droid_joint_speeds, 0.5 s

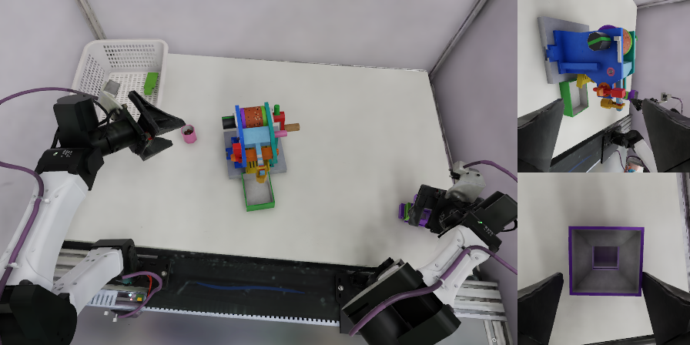R joints -50 52 29 -31 -27 -32, 185 -436 77, 68 -12 -72, -17 -98 -1, 85. L joints 6 54 44 -22 40 -47, 276 204 233, 72 -58 -39, 6 -50 87, 84. Camera -122 -14 829, 46 2 -89, 7 -100 1

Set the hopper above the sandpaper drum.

[0.09, 0.17, -0.08, 0.28, 0.04, 0.07, 0.00, 0.00, 0.00, 0.00, 0.00, 0.00, 0.00, 0.00]
